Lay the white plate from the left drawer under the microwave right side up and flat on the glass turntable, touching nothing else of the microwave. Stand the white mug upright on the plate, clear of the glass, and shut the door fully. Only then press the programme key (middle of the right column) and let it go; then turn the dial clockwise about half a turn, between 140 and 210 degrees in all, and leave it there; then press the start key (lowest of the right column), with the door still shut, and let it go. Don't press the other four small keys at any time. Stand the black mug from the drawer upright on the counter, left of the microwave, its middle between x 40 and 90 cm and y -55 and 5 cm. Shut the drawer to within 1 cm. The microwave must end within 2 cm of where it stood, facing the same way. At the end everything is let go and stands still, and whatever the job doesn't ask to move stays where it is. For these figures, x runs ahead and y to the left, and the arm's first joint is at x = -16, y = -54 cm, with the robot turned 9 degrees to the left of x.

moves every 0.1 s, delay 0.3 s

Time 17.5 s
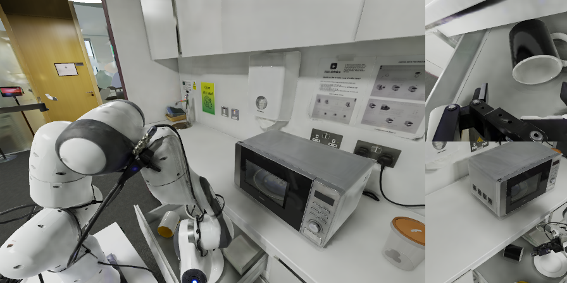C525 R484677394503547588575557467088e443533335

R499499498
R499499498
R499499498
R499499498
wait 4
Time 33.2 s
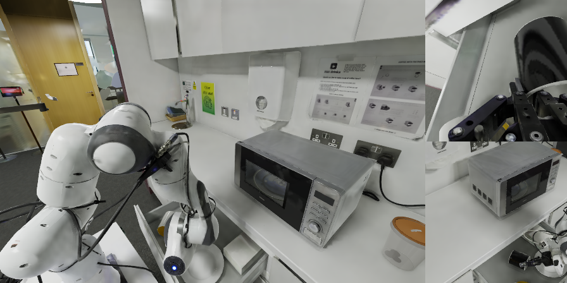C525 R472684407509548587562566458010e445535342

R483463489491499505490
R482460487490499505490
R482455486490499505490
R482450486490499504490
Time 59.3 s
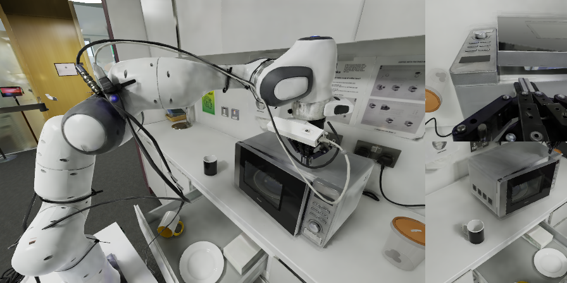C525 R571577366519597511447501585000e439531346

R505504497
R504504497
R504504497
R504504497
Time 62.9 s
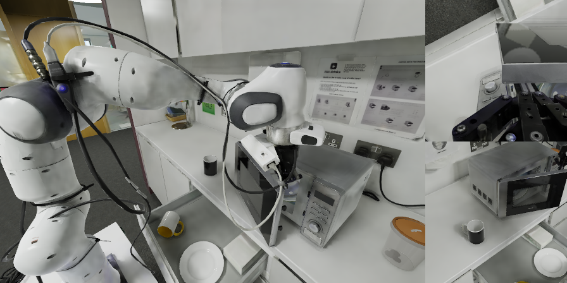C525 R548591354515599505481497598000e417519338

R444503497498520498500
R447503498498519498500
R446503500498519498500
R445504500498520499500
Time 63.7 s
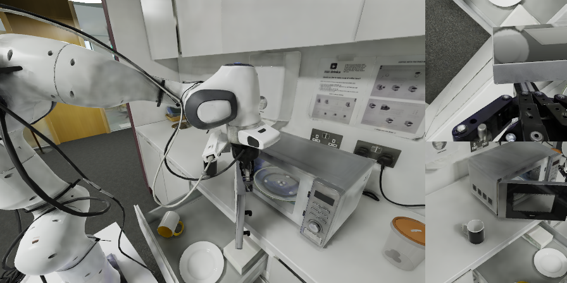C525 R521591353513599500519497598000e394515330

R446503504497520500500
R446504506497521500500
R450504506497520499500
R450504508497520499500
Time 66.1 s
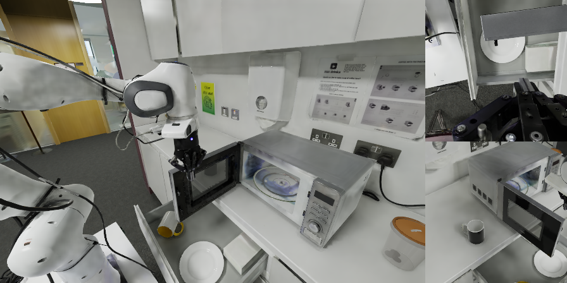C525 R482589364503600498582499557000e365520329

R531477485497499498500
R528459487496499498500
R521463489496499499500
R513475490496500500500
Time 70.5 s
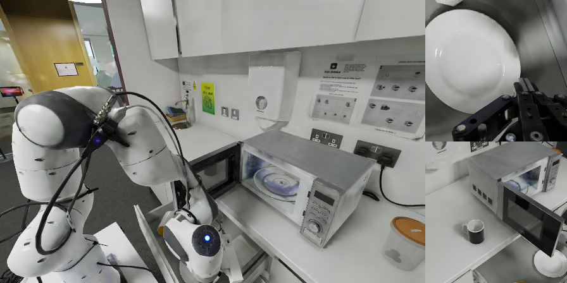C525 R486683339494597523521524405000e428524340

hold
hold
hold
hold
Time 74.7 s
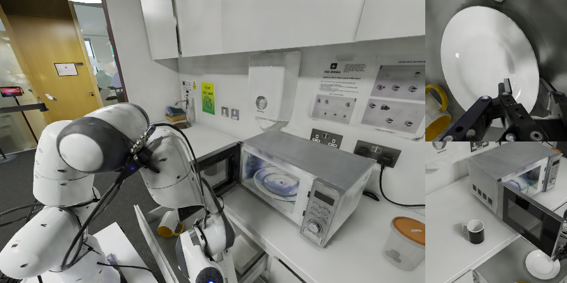C525 R482694357488582557519558421037e444534336

hold
hold
hold
R500499500500500500463
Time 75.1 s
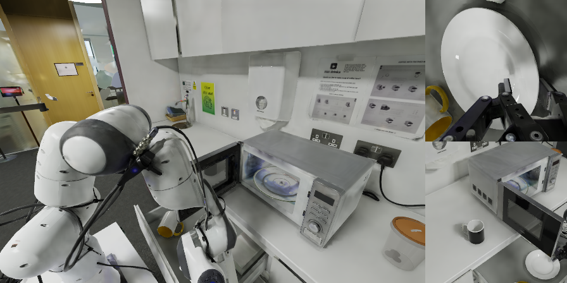C525 R482695358488581557518559421037e445535336

R500499500500500500463
R500499500500500500466
R499499500500499500475
R499499500500499500485
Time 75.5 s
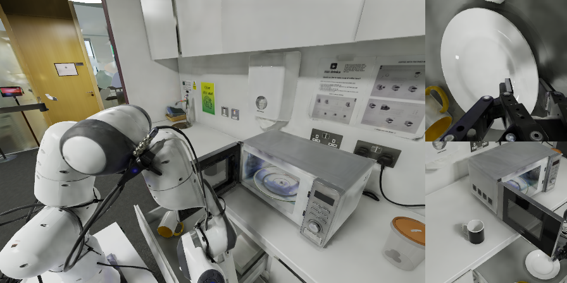C525 R482695358488581557518559421029e445535336

R499499500499499500485
R499499500500499500485
hold
hold
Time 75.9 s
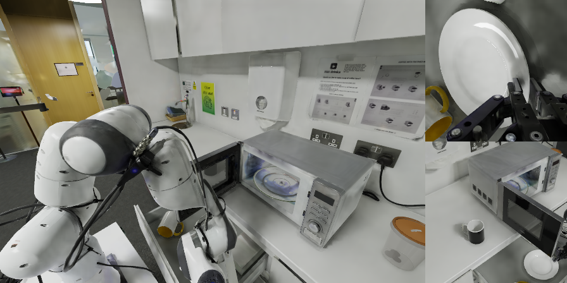C525 R482695358488581558518559421015e445535336

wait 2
R499492499503500501490
R500485499507500502490
R501478498510501502490
R503474496511501502490
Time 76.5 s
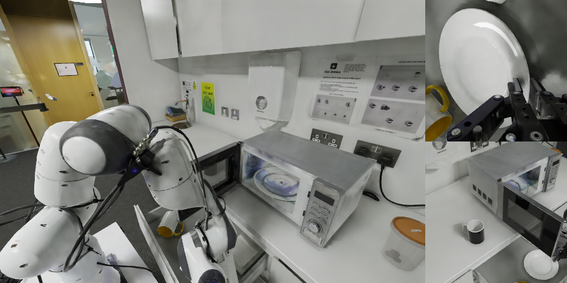C525 R482695358487581558518559421015e445535335

R504472495511501502488
R505471495511501501489
R508469494512502501491
R510467493512502502492
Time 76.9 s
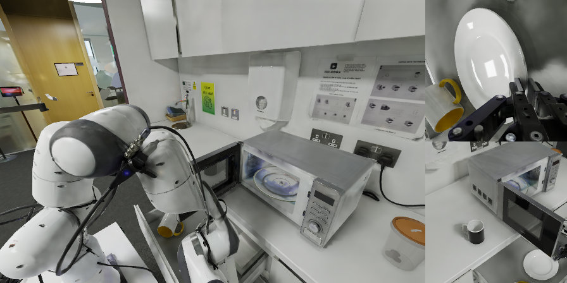C525 R481690358484574565517567428010e444534332

R517465485512504501493
R523464479511505501494
R527462474511506501495
R529460474511506501495
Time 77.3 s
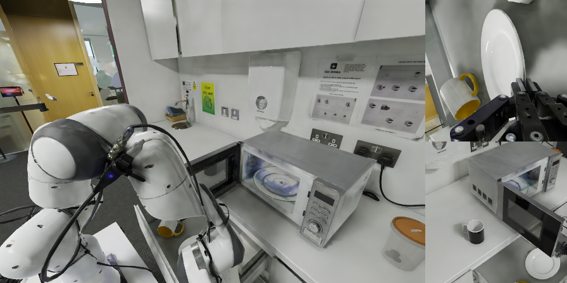C525 R482681357482564575514577437005e443533328

R529457475512507501495
R530455476512507501495
R525444480511510500495
R522435483510513500495
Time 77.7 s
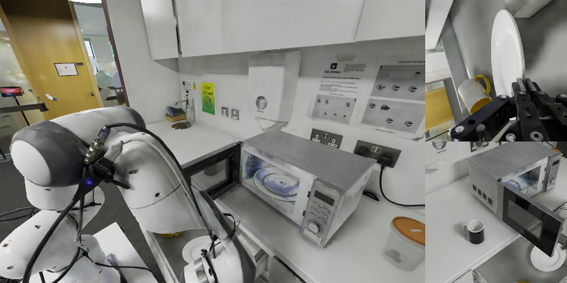C525 R489672348486557581509582444005e441532323

R516422489508517499495
R512412495508521498495
R508429501506517497495
R505426506506519496495
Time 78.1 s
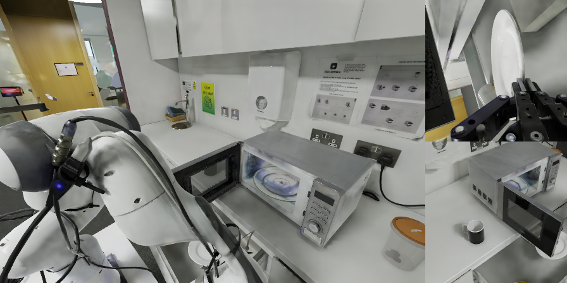C525 R494661342492550586503587450005e437530320

R506424509507522496495
R514424518508526496495
R520426524508530495495
R526442532506529495495
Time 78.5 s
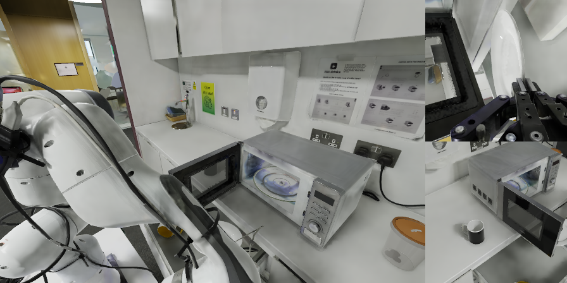C525 R497640340507547588494588453005e421522322

R528458538504528496495
R527472540503524497495
R528480541503523497495
R529483538503522497495
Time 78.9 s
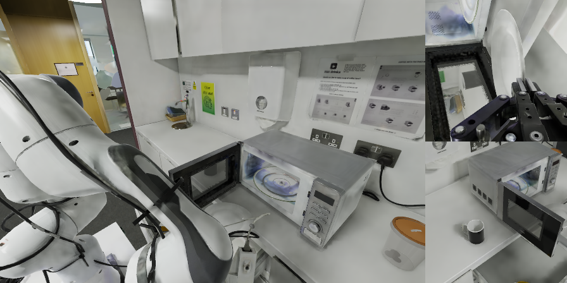C525 R504623346530541586485591461005e405516327

R529485534503521497495
R522486524502517497495
R520486519502515497495
R518486515502514497495
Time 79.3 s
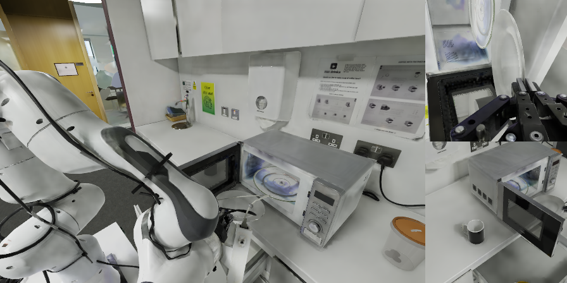C525 R511620357544540580480592465005e397515332

R518486514502513497495
R516487513502512497495
R513488511501510497495
R512489509501509497495
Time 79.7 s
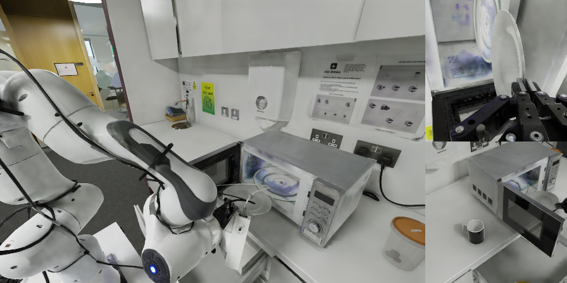C525 R516619364554539575477592469005e395515334

R512489507501509497495
R512488506500508496495
R512488506500508496495
R512488506500507496495
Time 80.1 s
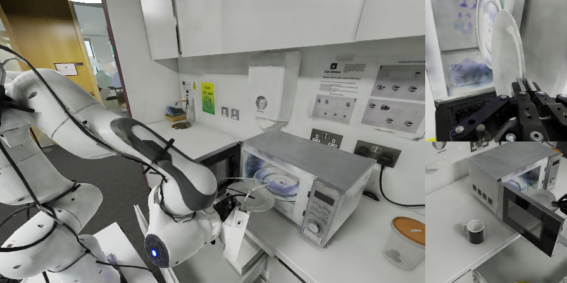C525 R519618368559538571474592472005e394515335

R511488504500506496495
R510489502500505496495
R509489500499505496495
R509489499499505496495
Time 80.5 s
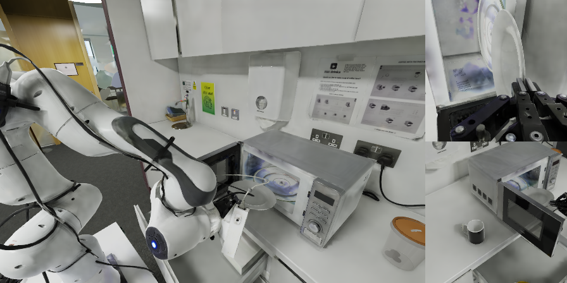C525 R520618370561538569473592473005e394515335

R509489499499504496495
R509489500499504496495
R507490500500503497495
R505493499500502498495
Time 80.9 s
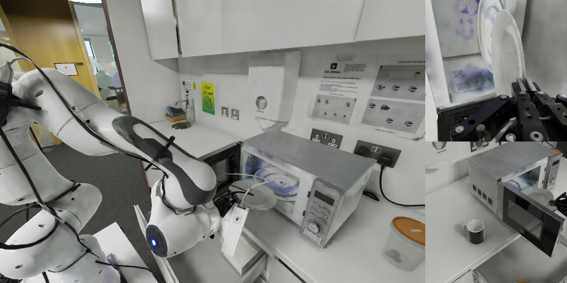C525 R520618370562538568473592473005e394515336

R502497499
R501499498
R500501498
hold
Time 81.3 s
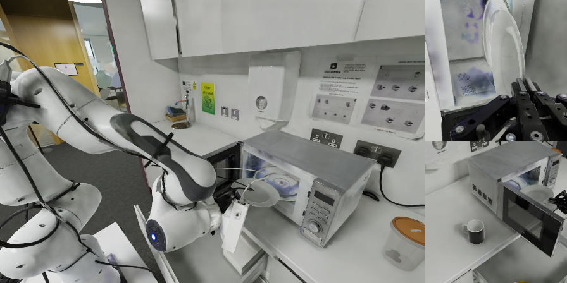C525 R522615371565537567475593473005e393515336

hold
hold
hold
hold
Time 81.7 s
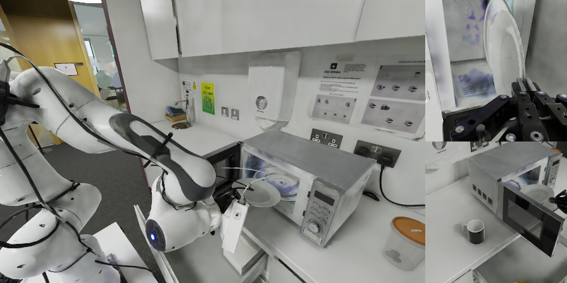C525 R522615370565536566475593474005e393515335

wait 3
R510503511500501500495
R520504522500503500495
R526506527500503500496
R533508534499504501495
R538509536499504501495
R538509532499504501495
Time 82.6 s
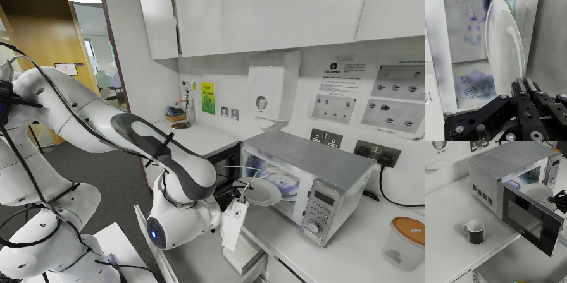C525 R524615373567535566475594475005e394515336

R540510533499504501496
R541510533499505501495
R539510531499504501495
R541510533499504501495
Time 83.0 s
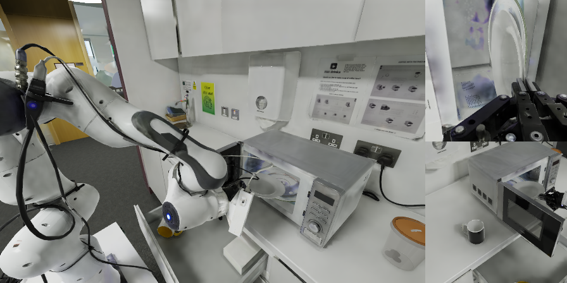C525 R531616383569535563474593476005e402516338

R543510533499504501495
R539509528499504501495
R541511528498503502495
R541511525498503502496
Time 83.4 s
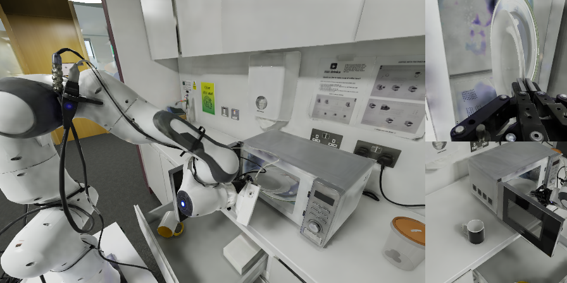C525 R540617392571536560473593477005e412518340

R535509520498502502496
R533511518498502502496
R530512516498502502496
R527512514498502502496
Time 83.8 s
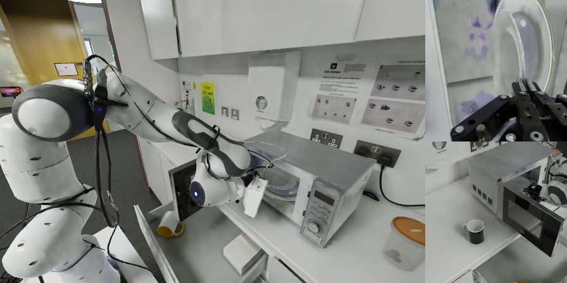C525 R549619400572537558471593477005e421521343

R522510512498502502496
R517512508498501502496
R513512505498501502495
R511512503
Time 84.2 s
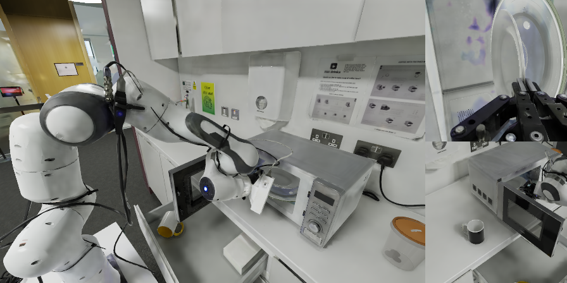C525 R555622404572539557469592476005e427524345

R509510502
R508509502498501502495
R508509502
R507510502498501502495
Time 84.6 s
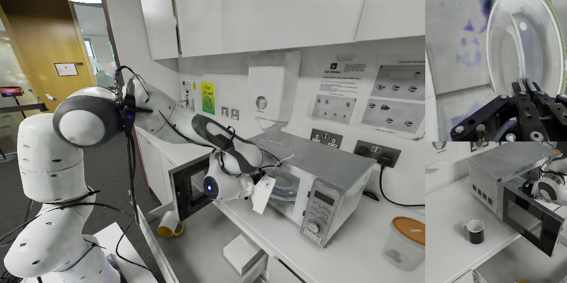C525 R557625405572541556467591475005e430526346

R506511502
R506511501
R505511500
R505511500
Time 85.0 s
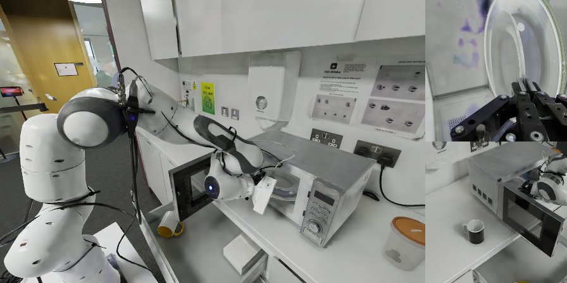C525 R558626405572542556467591474005e432526346

R504511500
R504511500
R503510500
R502509499
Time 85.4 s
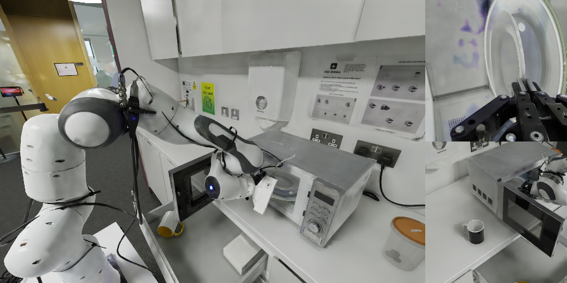C525 R558626405572542556467591474005e432527347

R501508499
R500506498
R499505498
R498504498
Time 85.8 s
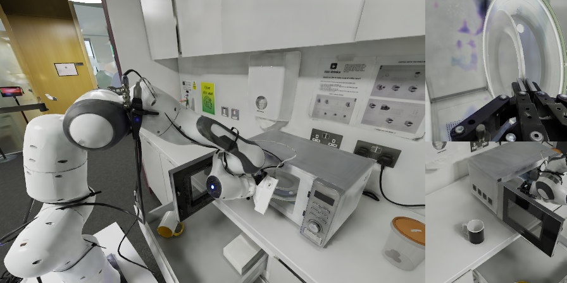C525 R559627406572543555466590474005e433527347

R498503498
R498502498
R498501498
R498501498
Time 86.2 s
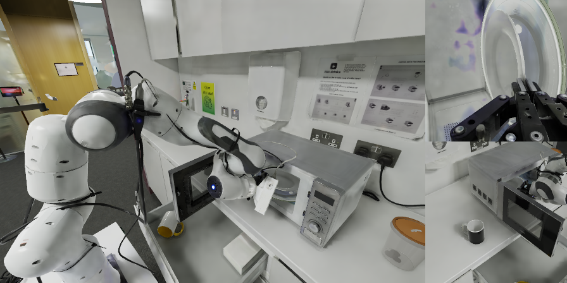C525 R559628406571544555465590473005e434528347

R498501498
R498501498
R498501498
R498501498
R498501498
R498501498
R498500499
R499500499
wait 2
R499499500500500500540
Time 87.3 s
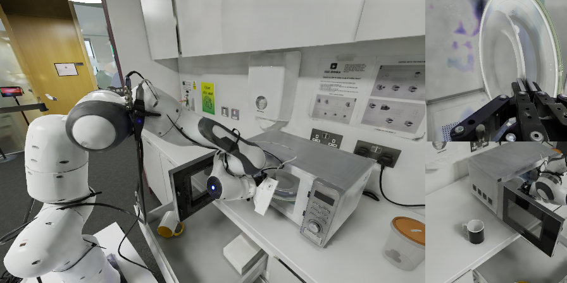C525 R559629405571544554465590473006e434528347

R499499500500500500540
R499498500500499500540
R503491504502499498531
R499488500502499498522
R492491495501499498513
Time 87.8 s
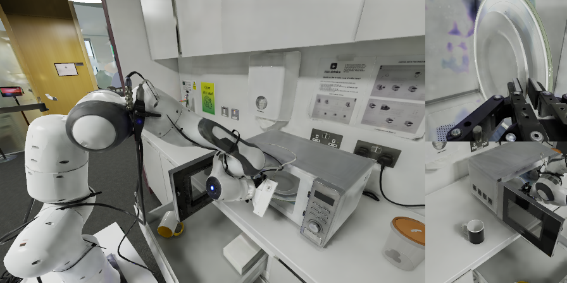C525 R558631404571547553463589472024e434528347

R480490486501499499505
R470488479
R462483474
R457477473501497498500
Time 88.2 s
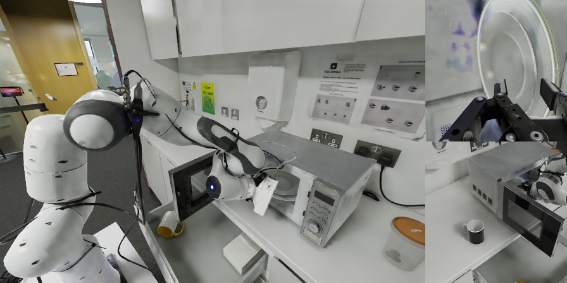C525 R558629404571545553464589472046e433527346

R459473476501497497500
R457473476499494495500
R456474476496491493500
R458478478495490492500
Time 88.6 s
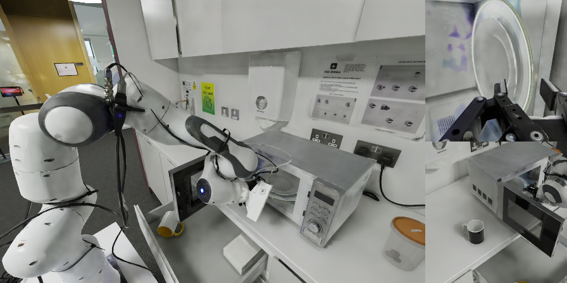C525 R550628396571547552464588470046e426523344

R457479477493487490500
R456481476490485488500
R464483482492487490500
R465477483490486489500
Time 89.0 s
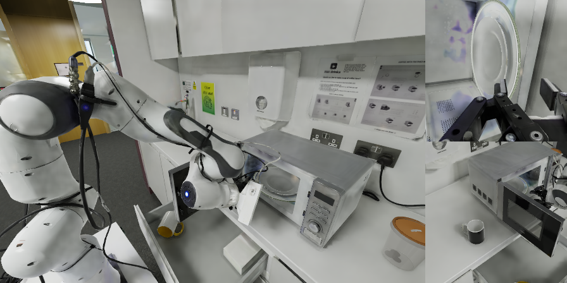C525 R538624387570547553471587461046e412518341

R465472484488484488500
R469458487486482488500
R472446489484481488500
R477434494484481489500
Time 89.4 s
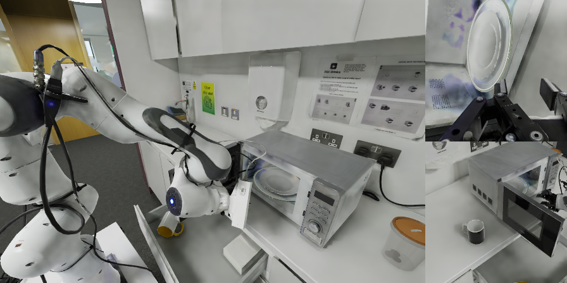C525 R530622380568548555483584448046e403516339

R481427498484482490500
R483426499483483491500
R484427499483484492500
R485429498483484493500
